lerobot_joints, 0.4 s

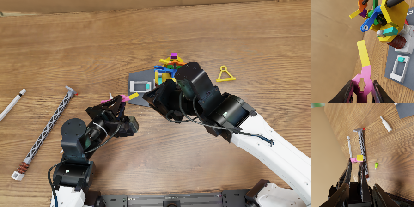R joints 40 80 66 -28 -22 84, 271 59 246, 30 74 -60, -40 -47 -79, 27. L joints -8 43 20 6 22 68, 285 145 203, 82 -49 -28, -45 -27 -85, 22. Camera 34 27 900, 33 2 -94, -4 -100 -4
{"right_j1.pos": 39.8, "right_j2.pos": 79.8, "right_j3.pos": 66.2, "right_j4.pos": -27.8, "right_j5.pos": -22.2, "right_j6.pos": 84.0, "right_grip.pos": 29, "left_j1.pos": -7.5, "left_j2.pos": 43.3, "left_j3.pos": 19.6, "left_j4.pos": 5.8, "left_j5.pos": 21.7, "left_j6.pos": 68.2, "left_grip.pos": 23}

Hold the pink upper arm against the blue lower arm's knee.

{"right_j1.pos": 39.7, "right_j2.pos": 79.6, "right_j3.pos": 66.4, "right_j4.pos": -27.7, "right_j5.pos": -21.8, "right_j6.pos": 84.2, "right_grip.pos": 30, "left_j1.pos": -6.7, "left_j2.pos": 43.9, "left_j3.pos": 18.4, "left_j4.pos": 10.0, "left_j5.pos": 24.3, "left_j6.pos": 70.9, "left_grip.pos": 0}
